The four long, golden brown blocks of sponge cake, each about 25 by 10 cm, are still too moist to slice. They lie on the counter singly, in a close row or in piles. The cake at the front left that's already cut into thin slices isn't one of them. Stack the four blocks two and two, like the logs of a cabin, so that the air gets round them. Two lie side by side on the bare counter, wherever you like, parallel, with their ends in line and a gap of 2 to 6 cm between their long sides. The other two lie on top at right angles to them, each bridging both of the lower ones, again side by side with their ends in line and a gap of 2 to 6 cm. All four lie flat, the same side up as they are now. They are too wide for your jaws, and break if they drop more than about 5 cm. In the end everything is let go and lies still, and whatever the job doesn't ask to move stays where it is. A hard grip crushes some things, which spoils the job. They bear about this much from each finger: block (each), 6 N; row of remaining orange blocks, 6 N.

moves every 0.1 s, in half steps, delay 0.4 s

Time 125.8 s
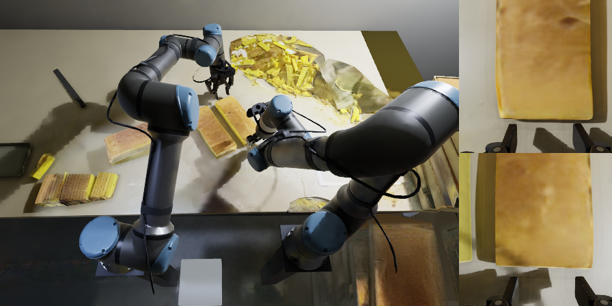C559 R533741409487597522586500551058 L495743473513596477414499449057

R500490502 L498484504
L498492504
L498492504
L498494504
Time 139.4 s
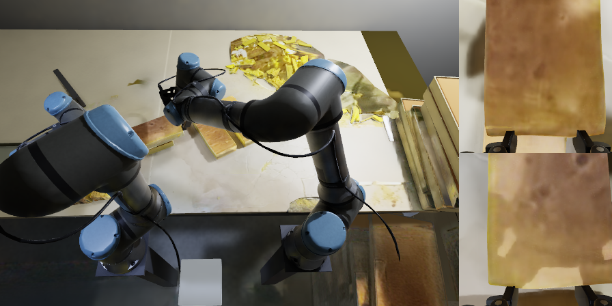C559 R452733423477597489456500590058 L392734393523597511544500410057

R534502504 L534500502
R530502504 L530500500
R530502504 L530500500
R530502504 L532500500
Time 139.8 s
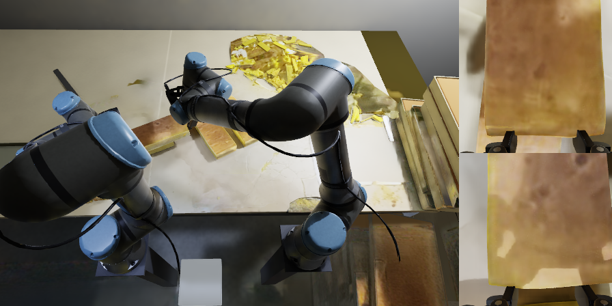C559 R458733423477597489456500590058 L398734394523597511545500411057

R534502504 L534498502500498500500
R534502504 L534500502
R534502504 L534500502
R534502504500498500500 L534500502
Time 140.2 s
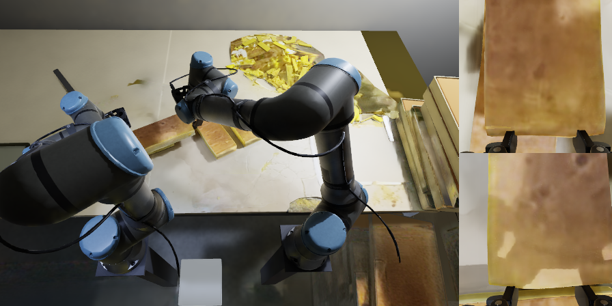C559 R464733424477597488455500589058 L404734394523597511545500411057

R534502504 L534500502
R530502504 L530500502
R530502504 L530500502
R532502504 L530500502
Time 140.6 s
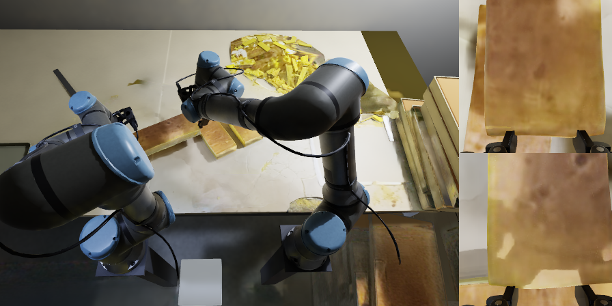C559 R469733425477597488455500589058 L410734394523597511546500411057

R534502504 L534500502
R534502502 L534500502500498500500
R534502504 L534500502
R534502504 L534500500
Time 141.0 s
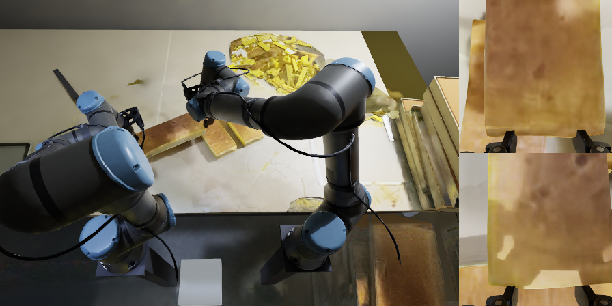C559 R475733426477597488454500589058 L415734395523597511546500411057

R534502504500498500500 L532502500
R530502502 L530502500
R530502502 L530500502
R532502502 L530500502
